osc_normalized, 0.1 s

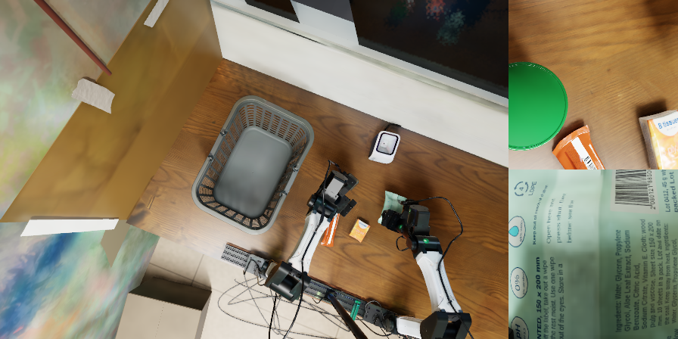R 376 -105 95, 32 17 -93, 5 -98 -17, 67. L 366 119 178, 33 -50 -80, -39 -85 36, 89. Camera 180 396 1390, 13 5 -99, 37 -93 0

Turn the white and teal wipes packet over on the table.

[-0.007, -0.007, -0.037, -0.030, 0.012, 0.006, -0.16, -0.002, 0.009, -0.017, 0.040, -0.001, -0.018, -0.85]
